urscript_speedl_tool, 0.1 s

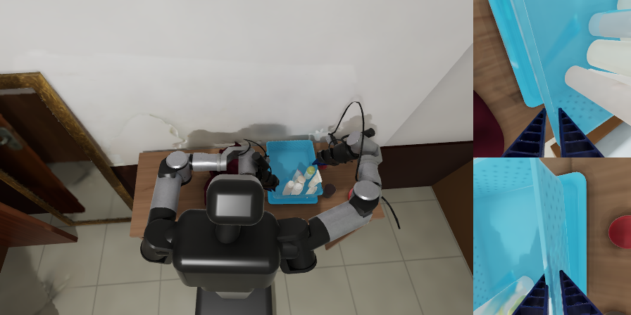R 380 1166 625, -45 86 24, 89 46 2, 14. L 167 1172 491, 47 88 1, 87 -46 -17, 16. Camera 1263, 0 87 49, 100 0 0

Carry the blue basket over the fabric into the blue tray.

speedl(in_tool([-0.005, 0.002, 0.009, 0.00, 0.00, 0.00]), a=5) # right
rq_move(255) # right
speedl(in_tool([-0.002, -0.003, 0.008, 0.00, 0.00, 0.00]), a=5) # left
rq_move(255) # left
